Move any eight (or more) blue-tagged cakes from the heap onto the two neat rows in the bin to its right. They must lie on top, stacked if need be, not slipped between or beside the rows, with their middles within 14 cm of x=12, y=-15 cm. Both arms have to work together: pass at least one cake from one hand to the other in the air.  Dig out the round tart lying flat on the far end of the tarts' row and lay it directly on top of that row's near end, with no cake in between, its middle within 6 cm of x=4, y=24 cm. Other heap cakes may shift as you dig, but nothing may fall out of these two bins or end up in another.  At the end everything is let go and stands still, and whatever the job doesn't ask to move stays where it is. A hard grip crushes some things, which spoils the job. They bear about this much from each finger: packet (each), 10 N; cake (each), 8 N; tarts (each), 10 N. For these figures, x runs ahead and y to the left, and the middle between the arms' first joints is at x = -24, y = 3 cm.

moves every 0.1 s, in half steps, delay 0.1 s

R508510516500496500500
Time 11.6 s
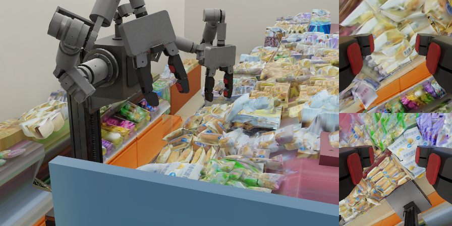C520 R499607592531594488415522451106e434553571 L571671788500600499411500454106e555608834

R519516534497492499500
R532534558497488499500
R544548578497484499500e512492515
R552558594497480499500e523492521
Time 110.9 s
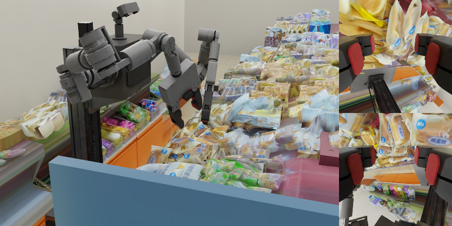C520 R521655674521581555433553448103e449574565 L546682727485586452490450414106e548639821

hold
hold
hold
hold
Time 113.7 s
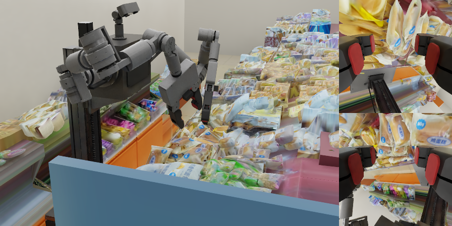C520 R521655674521581555433553448103e449574565 L546682727485586452490450414106e548639821

hold
hold
hold
hold
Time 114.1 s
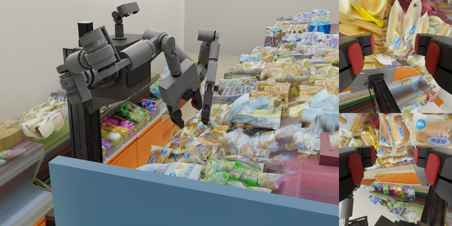C520 R521655674521581555433553448105e449574565 L546682727485586452490450414106e548639821

hold
hold
hold
hold
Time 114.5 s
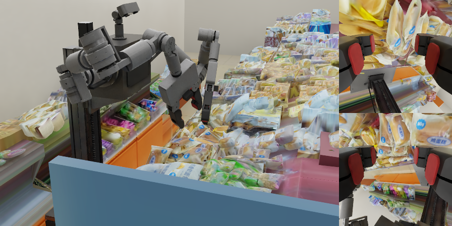C520 R521655674521581555433553448105e449574565 L546682727485586452490450414106e548639821

hold
hold
hold
hold
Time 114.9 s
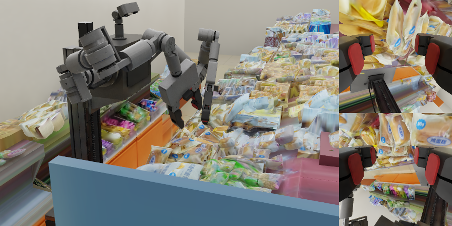C520 R521655674521581555433553448106e449574565 L546682727485586452490450414106e548639821

hold
hold
hold
hold
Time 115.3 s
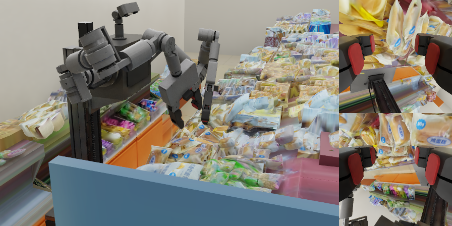C520 R521655674521581555433553448106e449574565 L546682727485586452490450414106e548639821

hold
hold
hold
hold
